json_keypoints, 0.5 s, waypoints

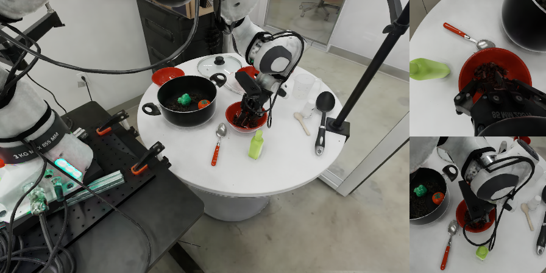R 565 -145 29, -39 21 -90, 49 87 -1, 33. Camera 54 -466 614, 45 48 -75, 70 -72 -4
{"arm": {"points": [611.8, -170.3, 136.7, 552.3, -168.0, 29.3, 578.2, -121.7, 29.0]}}

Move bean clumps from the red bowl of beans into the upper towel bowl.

{"arm": {"points": [615.0, -171.2, 125.8, 553.5, -176.1, 17.3, 587.1, -116.1, 17.4]}}
